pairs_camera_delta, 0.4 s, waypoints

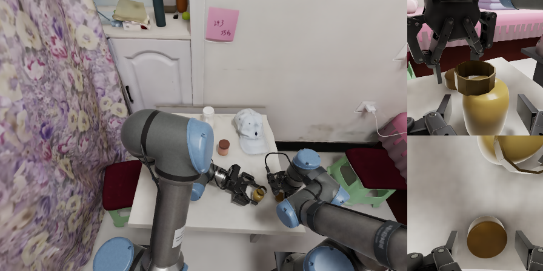R 341 270 912, 0 63 77, -16 -76 63, 66. L 239 262 899, 90 44 -4, -37 71 -59, 74. Camera 896, 0 -64 -77

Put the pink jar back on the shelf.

R: position x=+6 y=-37 z=-42 grip=-1 | L: position x=-29 y=-40 z=-27 rotation rx=-0.2 ry=-2.7 rz=-3.2 grip=+1
